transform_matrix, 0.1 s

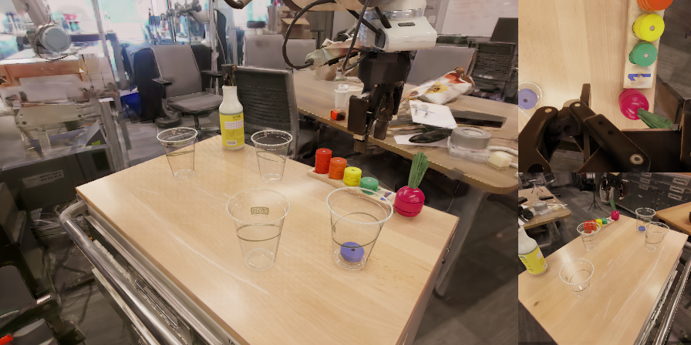R 723 -135 142, 3 1 -100, 100 -6 3, 69. Camera 216 -332 355, 64 61 -47, 68 -73 -2
matrix: 0.056 0.998 0.026 0.723 0.998 -0.056 0.009 -0.135 0.010 0.026 -1.000 0.142; gripper: 0.069

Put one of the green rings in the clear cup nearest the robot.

matrix: 0.082 0.997 0.003 0.766 0.997 -0.082 0.003 -0.129 0.003 0.002 -1.000 0.100; gripper: 0.068
